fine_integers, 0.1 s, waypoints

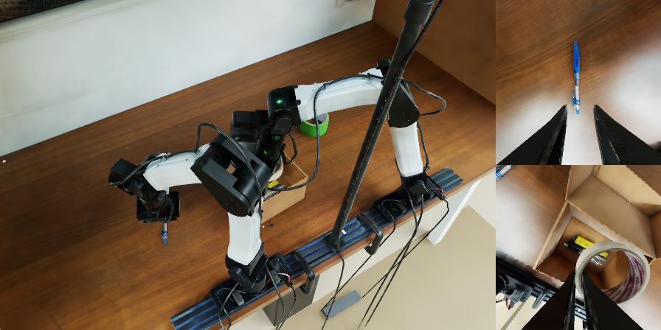R 205 105 147, 14 11 -98, 57 -82 -1, 9. L 261 362 70, 22 -12 -97, -41 -91 2, 35. Camera -395 496 1045, 55 -32 -77, -50 -86 0
20521,10515,14689,-29312,-9147,-2522,902,26085,36159,6966,29821,-6310,3668,3537

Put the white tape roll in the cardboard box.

20327,9777,15229,-29273,-8937,-2764,0,26025,36498,7048,29938,-6327,3600,3614
